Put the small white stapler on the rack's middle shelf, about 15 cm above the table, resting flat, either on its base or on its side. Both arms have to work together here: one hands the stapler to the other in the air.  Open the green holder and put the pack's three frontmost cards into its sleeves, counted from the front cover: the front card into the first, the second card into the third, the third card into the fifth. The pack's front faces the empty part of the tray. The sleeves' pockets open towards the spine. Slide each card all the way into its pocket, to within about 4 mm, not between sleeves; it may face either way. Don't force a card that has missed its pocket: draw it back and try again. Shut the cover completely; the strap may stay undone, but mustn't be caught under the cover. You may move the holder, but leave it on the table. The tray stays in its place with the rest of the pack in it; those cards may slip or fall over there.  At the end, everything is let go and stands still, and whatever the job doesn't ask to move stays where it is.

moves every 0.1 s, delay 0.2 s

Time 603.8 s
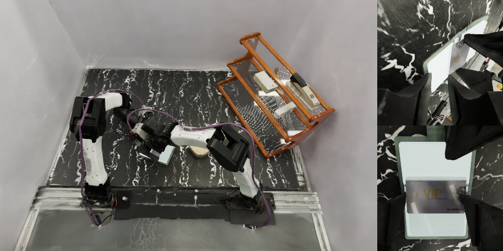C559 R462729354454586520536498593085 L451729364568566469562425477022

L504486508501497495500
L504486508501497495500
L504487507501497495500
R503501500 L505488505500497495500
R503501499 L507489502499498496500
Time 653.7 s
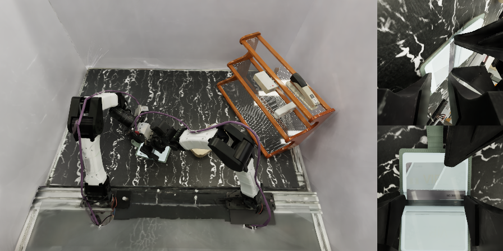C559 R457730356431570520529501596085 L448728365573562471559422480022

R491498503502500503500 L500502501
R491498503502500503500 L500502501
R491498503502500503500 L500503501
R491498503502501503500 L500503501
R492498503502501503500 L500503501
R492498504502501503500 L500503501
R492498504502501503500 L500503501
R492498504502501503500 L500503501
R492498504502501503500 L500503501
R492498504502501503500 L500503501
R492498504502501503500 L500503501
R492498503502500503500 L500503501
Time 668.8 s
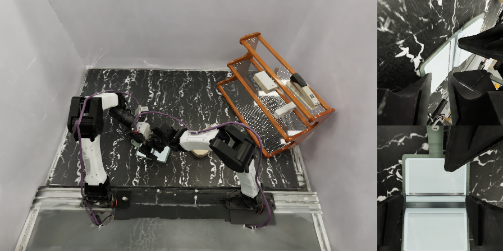C559 R455727356429567523530499596091 L448728365573562471559422480022

R497497502 L500502501
R497497502 L500502501
R497497502 L500503501
R497497502 L500503501
R497497502 L500503501
R502492500502499501460 L500499501
R507488499503498501460 L500495501
R512485497506496500460 L501491500
R517486494508494498477 L501487500
R521494492513490494481 L500484499503498503500
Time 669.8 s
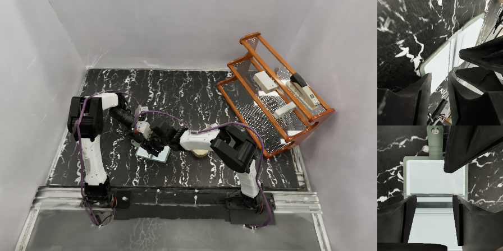C559 R455721356427564524529496596043 L448728365573562471559422480022

R522501490516487491492 L499481498504496505500
R523506488519485488500 L498478496504494507500
R523506487521484487500 L497476495504492508500
R522506485522482487500 L495479497504492508500
R521506486523482488500 L494482498504493507500
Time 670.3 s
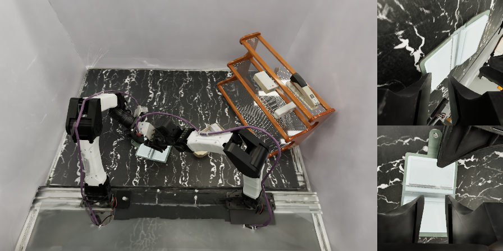C559 R460716355426562527517479596030 L446728363568568473565427479022

R521509488523482488500 L492486499504494506500
R521512489523482488500 L491489499504495506500
R518511490524482489500 L494489499503496504500
R517509490525482490500 L496488501503495502500
R515507491525482491500 L498489501503496500500
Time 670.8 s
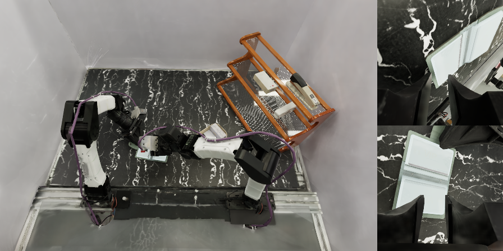C559 R467715351428564528492452587030 L443729362561576476572435477022

R514505491525481492500 L499491501502496500500
R513505493525481492500 L499494501502496500500
R514507493525481492500 L499496501501496500500
R514509493525482492500 L499497500501496500500
R514512493525482492500 L499499500501496499500
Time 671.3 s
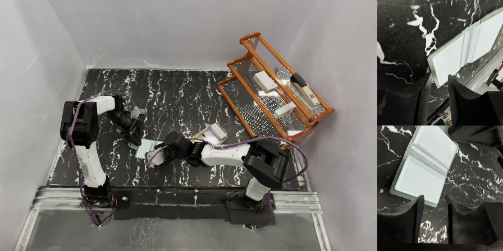C559 R472715348428562530472434570030 L443729362561576477573435477022

R514513493525482492500 L499499500501496499500
R514512493525481492500 L500499500501497499500
R514511493525481492500
R513510493525481493500
R508514495520485495500
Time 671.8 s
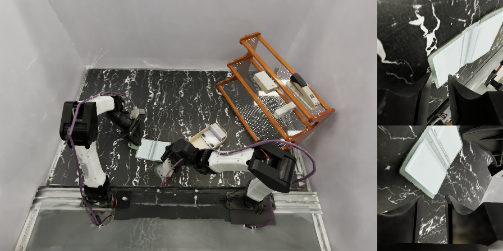C559 R477718346427561531454423543030 L443729362562575478572434478022

R504517496513490496500
R500517497508494498500
R499520498504496498500
R501525497502497496500
R502527496501498496500
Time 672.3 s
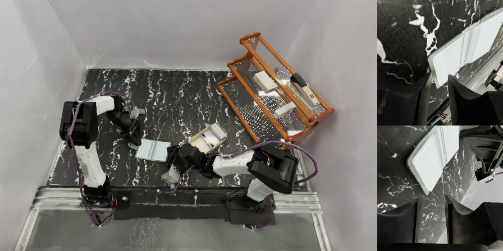C559 R478719345424557533449418524030 L443729362562575478572434478022

R503524496500498496500
R502523496500498496500
R501523496500498496500
R501523495500499496500
R503521495500499496500
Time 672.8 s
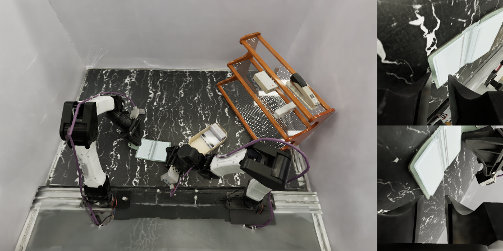C559 R477721346424556533449417523030 L443729362562575478572434478022

R503517495500499496500
R504515495500499497500
R504516495499499496500
R504516495499498496500
R505516495499499496500
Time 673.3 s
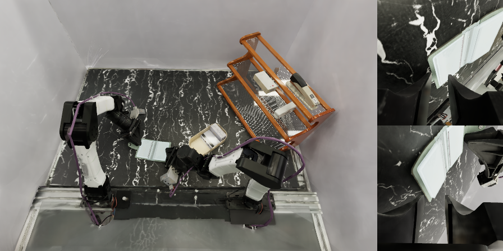C559 R476722346424556533449417523030 L443729362562575478572434478022

R505513496499499497500
R503507497
hold
hold
hold
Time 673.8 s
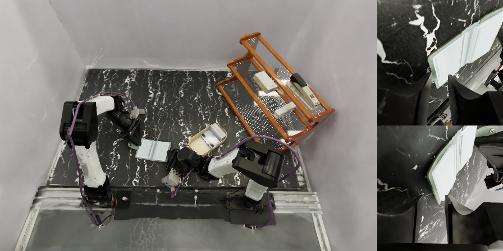C559 R478726345426559532445420523030 L443729362562575478572434478022

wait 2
R496500501
R493501503
R488501504
R483498505
R480490506
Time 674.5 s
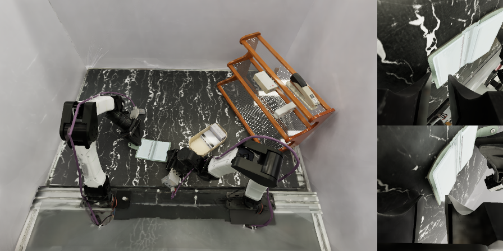C559 R478728345427561531444421524030 L443729362562575478572434478022

R480486506
R484484505
R487484504
R487482504
R486479504
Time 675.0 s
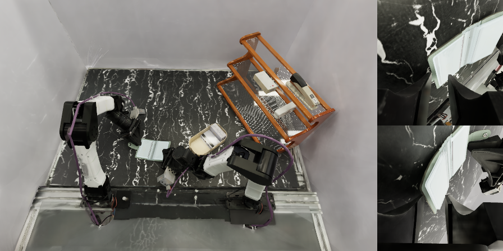C559 R472725346426559532446419522030 L443729362562575478572434478022

R482474506
R480471506
R477472507
R476475507
R483483505
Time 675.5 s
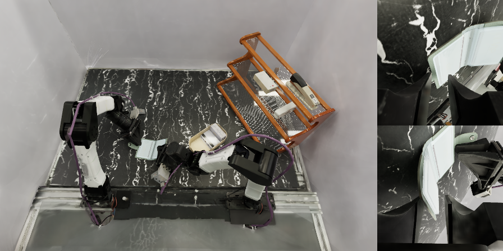C559 R465719348425559531445419522030 L443729362562575478572434478022

R484491505
R487500504498501497500
R486501504498501497500
R489499503498501498500
R492501503498502497500
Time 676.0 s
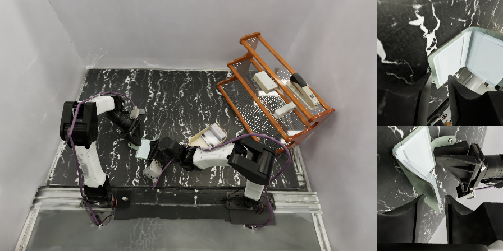C559 R458713350424557532447418520030 L443729362562575478572434478022

R492501503498502497500
R491501504498502497500
R491502504498502498500
R492502504498502498500
R493502503498502498500
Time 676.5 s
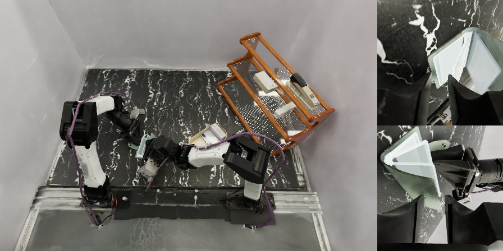C559 R454713351424557532446418520030 L443729362562575478572434478022

R495502502497502498500
R498502502497502498500
R499502501497502498500
R500501501498502498500
R500502501498502498500
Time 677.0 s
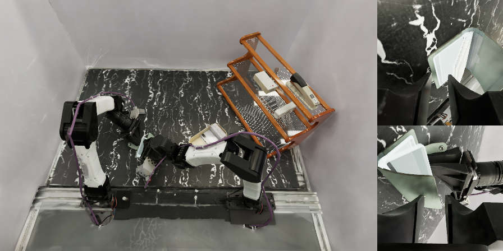C559 R453713352424557532446418520030 L443729362562575478572434478022

R500501501498502498500
R500501501498502498500
hold
hold
hold
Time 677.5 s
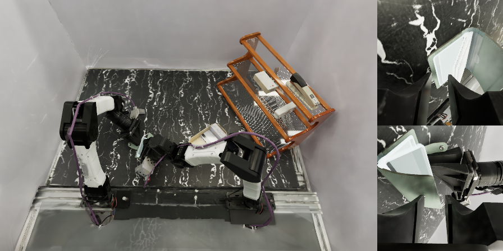C559 R453713352426559532445419522030 L443729362562575478572434478022

hold
hold
R496502501 L492492502
R492504502 L485486504
R488504504 L477477506
R488505504 L470469510
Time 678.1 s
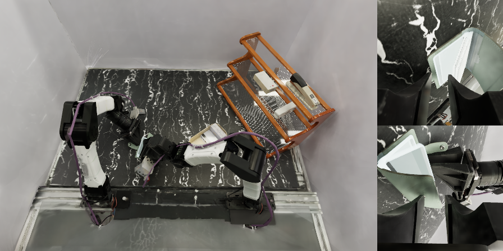C559 R452713353426559532445419523030 L443729362562575478572434478022

R490506504 L468459511
R491506503 L472452508
R493506503 L479453501498499497500
R493507503 L482453497496499496500
R494508503 L484455495495499496500
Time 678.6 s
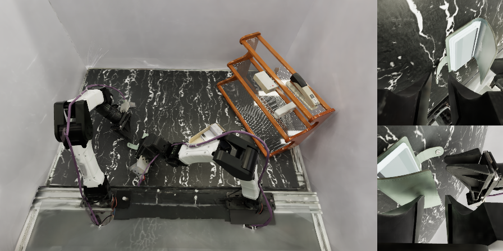C559 R447715354426559532445419523030 L430721368559579483575439475022

R495508503 L485457496496498496500
R496507503 L488460496496498496500
R497509503 L495468493496498496500
R496511503 L500474493496498495500
R497513503 L504479492497497495500
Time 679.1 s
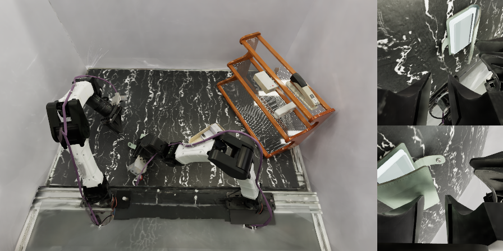C559 R444716354426559532445420523030 L422712370558579481575439475022

R499514502 L504481495498497496500
R501514502 L504481497499496496500
R501512502 L504481497499496496500
R500505501 L504483498499496496500
R499503502501500503500 L505485499500496496500
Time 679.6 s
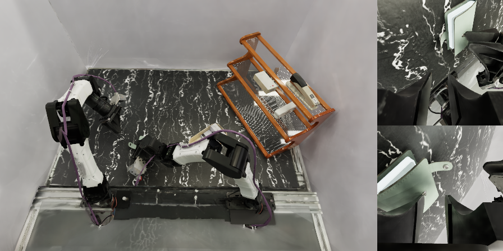C559 R444722355428562531443421524030 L422710368559578478574437477022

R498503502501500503500 L505489500501497497500
R498503501501499504500 L504491500502498498500
R499502501501499503500 L503493501
R499499501501499503500 L501495501
R500499501501500503500
